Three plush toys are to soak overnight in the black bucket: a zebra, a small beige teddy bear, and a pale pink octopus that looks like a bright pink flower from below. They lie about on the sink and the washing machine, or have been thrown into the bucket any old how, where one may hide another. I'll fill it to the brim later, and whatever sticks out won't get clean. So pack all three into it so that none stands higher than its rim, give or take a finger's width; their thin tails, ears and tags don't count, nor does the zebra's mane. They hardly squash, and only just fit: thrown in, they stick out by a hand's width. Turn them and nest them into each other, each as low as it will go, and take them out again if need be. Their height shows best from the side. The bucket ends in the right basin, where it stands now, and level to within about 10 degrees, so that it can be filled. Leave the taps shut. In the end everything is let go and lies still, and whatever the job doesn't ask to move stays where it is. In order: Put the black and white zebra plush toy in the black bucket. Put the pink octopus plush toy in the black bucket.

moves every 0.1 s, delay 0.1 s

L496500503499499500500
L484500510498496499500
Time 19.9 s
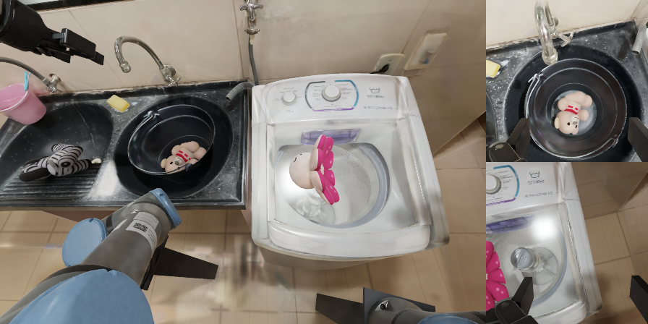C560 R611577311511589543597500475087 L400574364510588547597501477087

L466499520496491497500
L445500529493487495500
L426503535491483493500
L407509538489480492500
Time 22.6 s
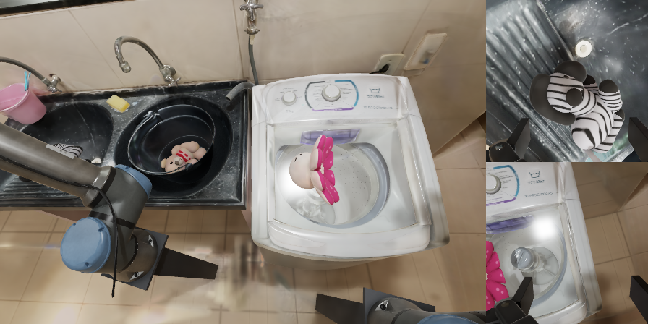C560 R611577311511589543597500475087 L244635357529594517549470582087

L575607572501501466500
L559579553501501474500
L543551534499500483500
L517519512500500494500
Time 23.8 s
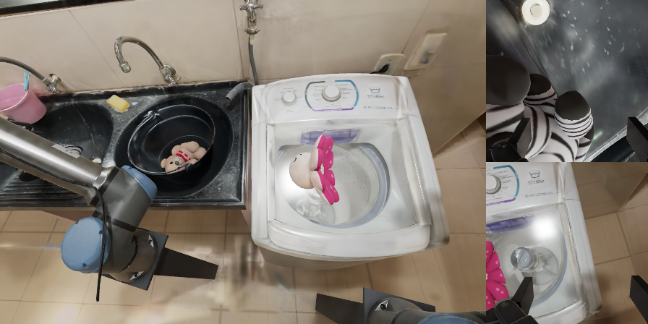C560 R611577311511589543597500475087 L268668379560578517536454581077

L510511503499501500492
L509509502
L508507503
L506505502
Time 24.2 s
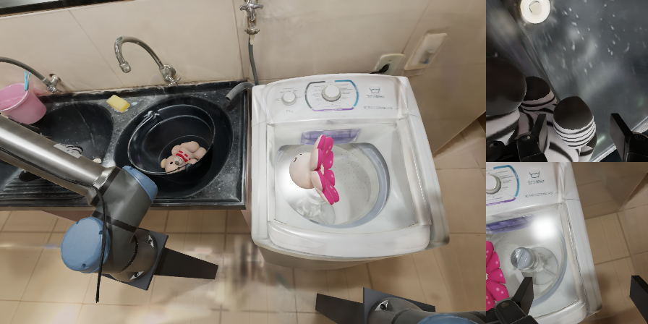C560 R611577311511589543597500475087 L271672380561578516536455582060

L505504502
L505504502
L505504502
L505503502
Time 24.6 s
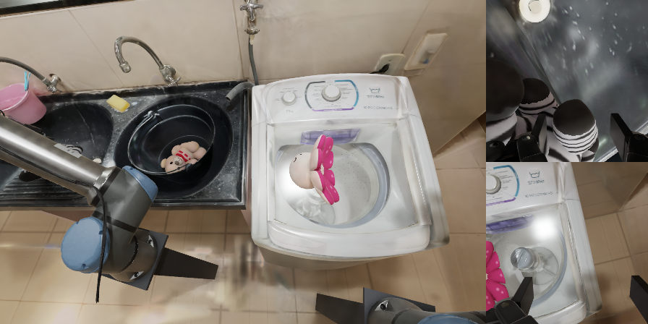C560 R611577311511589543597500475087 L272674380561578516536455582060

L504503502
L504502502
L504502502
L504502501
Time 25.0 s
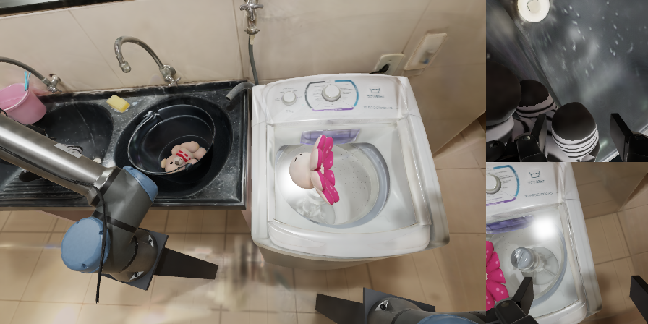C560 R611577311511589543597500475087 L273676380560578516537455582060

L503502501
L503502501
L503501502
L503501502
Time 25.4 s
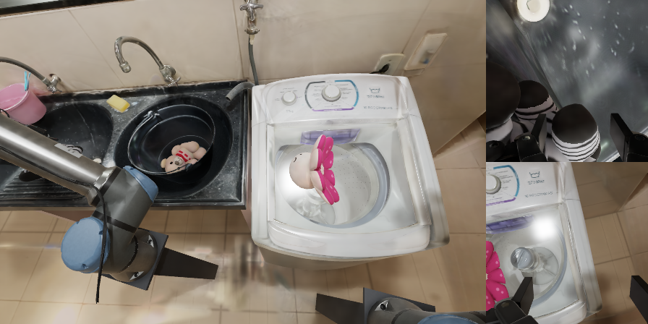C560 R611577311511589543597500475087 L274677380560578516536455582060

L503501502
L503501501
L503502501
L503501501
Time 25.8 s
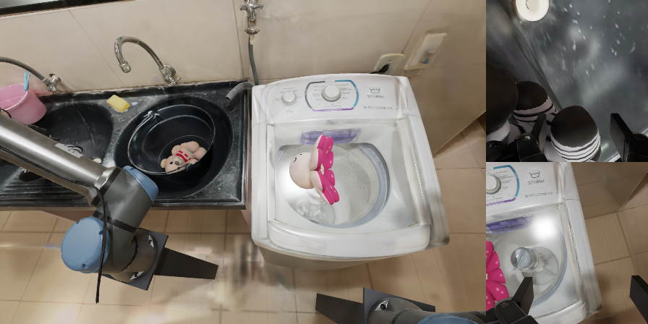C560 R611577311511589543597500475087 L275677381561578516536455582060

L503501502
L503501501
L502501502
L503501501
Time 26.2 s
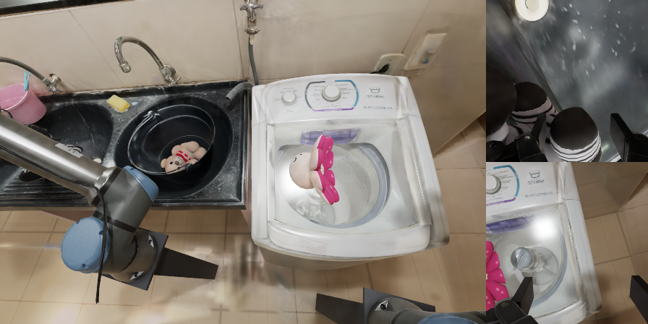C560 R611577311511589543597500475087 L276678381560578516537455582060

L502500501
L502500501
hold
hold
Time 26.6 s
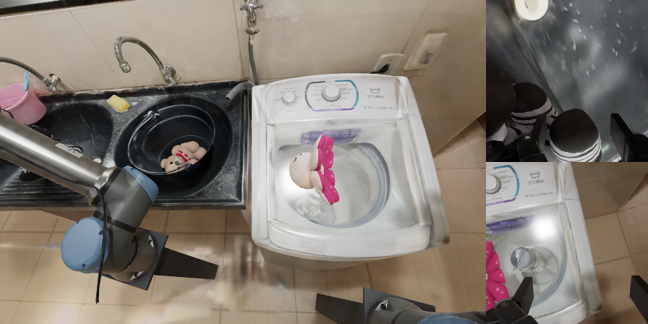C560 R611577311511589543597500475087 L276679381561578516536455582060

L501499501500500499460
L500499501500500499460
L500499500500500500460
L500501499500500500460
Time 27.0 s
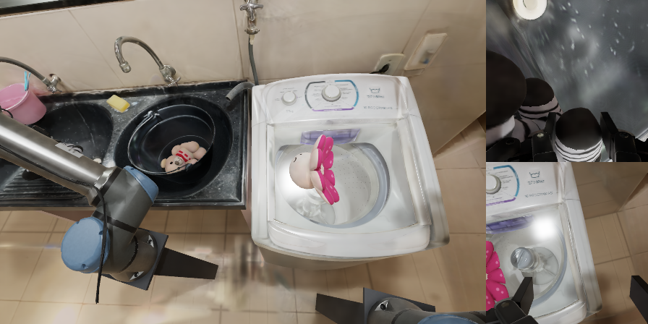C560 R611577311511589543597500475087 L276678381561578516536455582041

L501501499500500500460
L501501499499500499460
L500501499499500499460
hold
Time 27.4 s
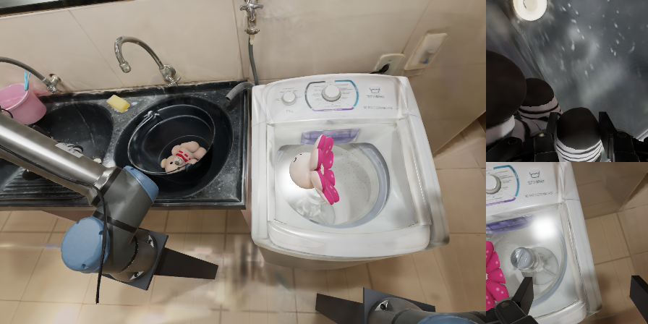C560 R611577311511589543597500475087 L276678381561578516536455582040

hold
hold
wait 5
L501482499
L501464498
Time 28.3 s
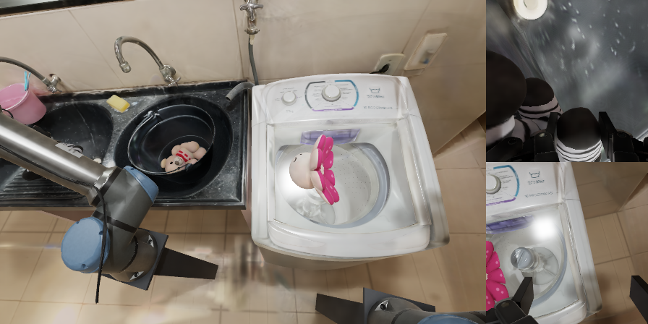C560 R611577311511589543597500475087 L276678381561578516536455582039

L502451491
L502451484
L504454477
L506455476
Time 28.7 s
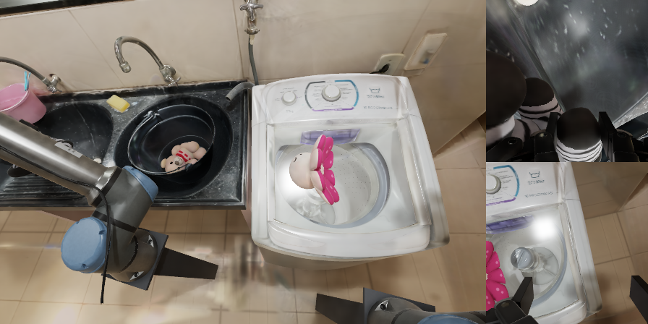C560 R611577311511589543597500475087 L277662377561577515536455582039

L504472484
L501487493
hold
hold
